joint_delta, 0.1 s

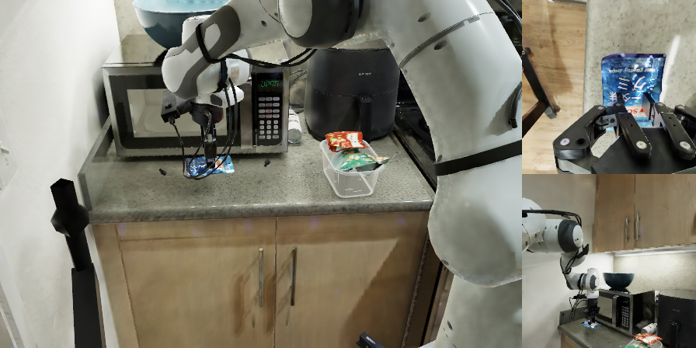R joints 8 45 1 -83 -1 130 117, 718 112 88, 2 0 -100, 96 -27 1, 30. Camera -245 430 651, 78 -37 -51, -43 -90 0

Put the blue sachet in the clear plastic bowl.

R500486500480501504498470
